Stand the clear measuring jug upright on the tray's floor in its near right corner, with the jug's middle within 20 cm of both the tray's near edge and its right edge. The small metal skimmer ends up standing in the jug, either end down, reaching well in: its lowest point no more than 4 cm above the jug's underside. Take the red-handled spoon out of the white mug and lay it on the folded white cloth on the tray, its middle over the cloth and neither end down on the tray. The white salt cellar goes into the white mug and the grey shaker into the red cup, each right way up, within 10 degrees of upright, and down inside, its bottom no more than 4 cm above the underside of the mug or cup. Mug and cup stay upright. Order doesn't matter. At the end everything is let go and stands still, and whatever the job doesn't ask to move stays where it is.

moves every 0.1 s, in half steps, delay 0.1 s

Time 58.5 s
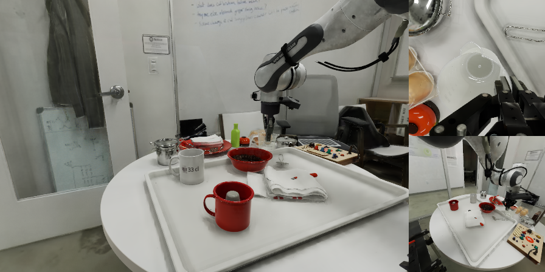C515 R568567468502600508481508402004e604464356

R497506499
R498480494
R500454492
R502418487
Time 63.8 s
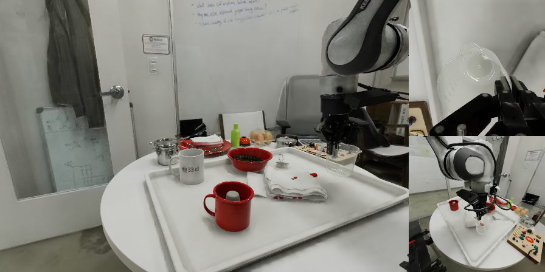C515 R591556393507600501406507467004e612410313

R504532472
R504530478
R502528485
R499528490
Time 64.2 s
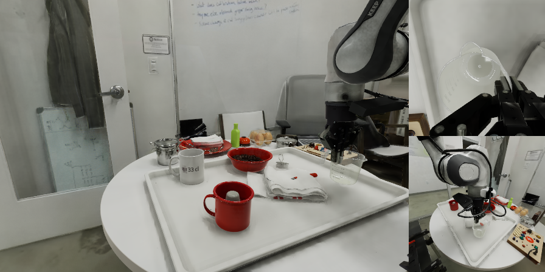C515 R592560389506600501405507469004e612410313

R498526492
R496526493
R496524493
R496518493
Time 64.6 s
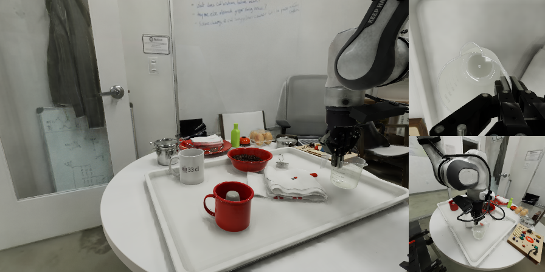C515 R593563388506600502405507469004e612411315

R496514495
R496510495
R496506495
R496506495
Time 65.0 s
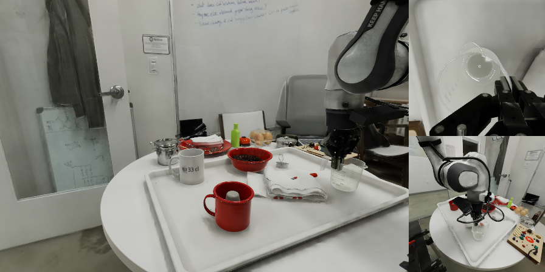C515 R593564388507600502405507470004e611412316

R496506495
R496506495
R496506495
R499504496500500500527
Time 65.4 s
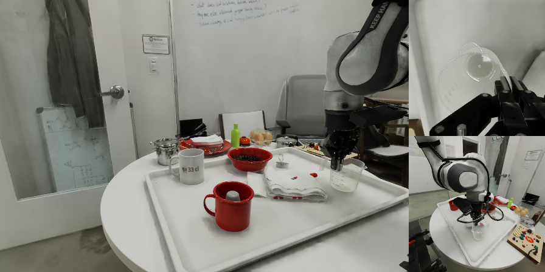C515 R592565388508600502406508468004e611412317

R499502498500500500527
R500500500500500500524
R500500500500500500515
R500500500500500500507
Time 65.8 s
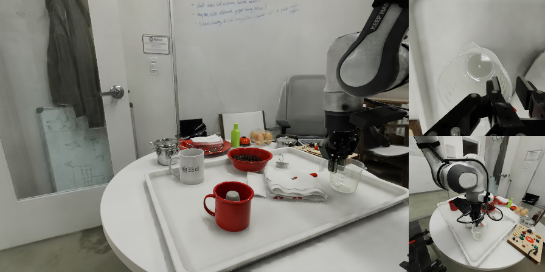C515 R592565388508600502406508467027e611412317

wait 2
R500474500
R497448499
R495414504498502501500
R494386506
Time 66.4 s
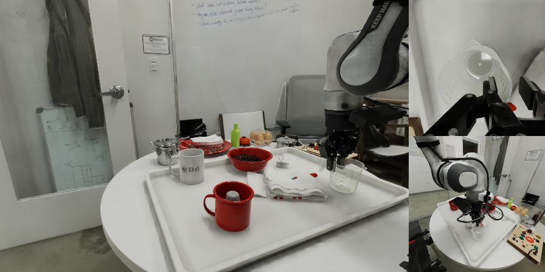C515 R592564388508600503406508467030e611411316

R489402531494510502500
R485428553493516504500
R483462572491520505500
R486486557490514503500
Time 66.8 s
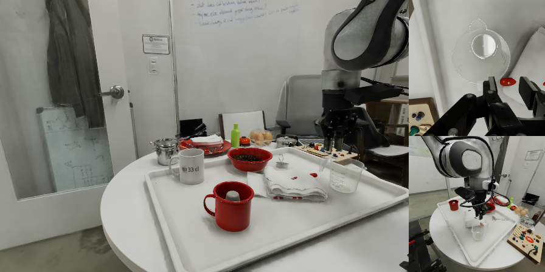C515 R591551394508600505404509472030e613408310

R485506565489516504504
R481518573489520504500
R478520586487522506500
R482518570489518505500
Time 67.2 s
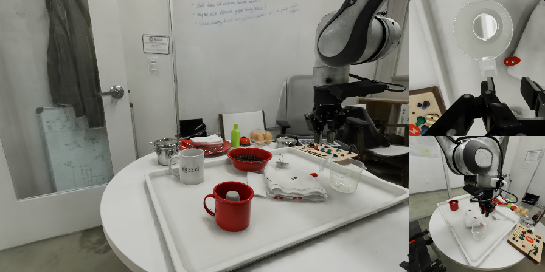C515 R590550404507600504402507479034e612411315

R481520575489518505500
R481520579487520506500
R477518589487524506500
R480514571489518505500
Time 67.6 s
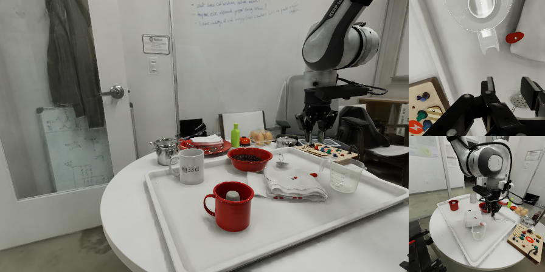C515 R588552415506600502401506488034e610416324

R479518574489518505500
R478520578487520506500
R477520589487522506500
R480516571487518506500
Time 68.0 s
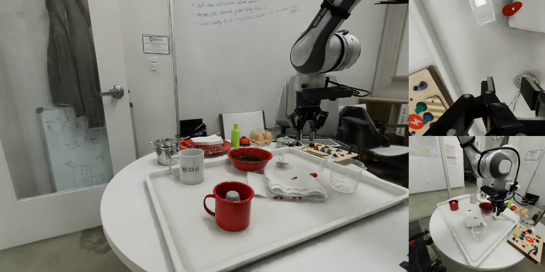C515 R587554426505600500400505497034e608423331

R479520575490518507506
R476522579488520508506
R475524589488522508500
R478520570490518507500
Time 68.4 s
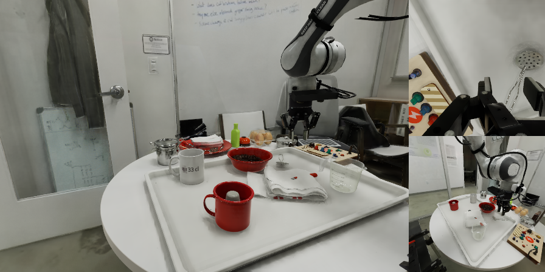C515 R585557438504600498400504506041e607431339

R477526574490518507500
R476528570488518508500
R474526573488518510500
R475524568490516509500
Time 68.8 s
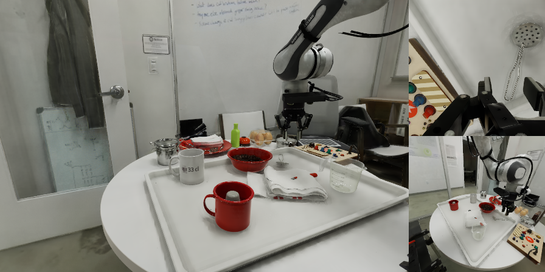C515 R584560447503600497401504513041e605439345

R478518551490512509500
R479516540490510507500
R479512534490510509500
R480510529492508509500
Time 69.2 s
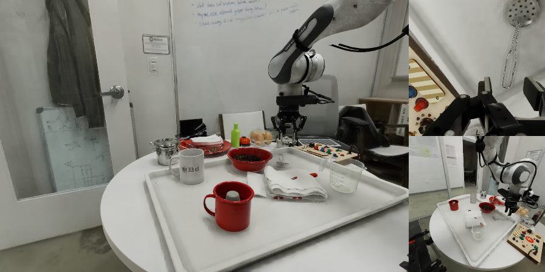C515 R583563456502600495402503520041e605450351

R482510524492508509500
R483508520492506509500
R484508517492506509500
R484506517492506509500
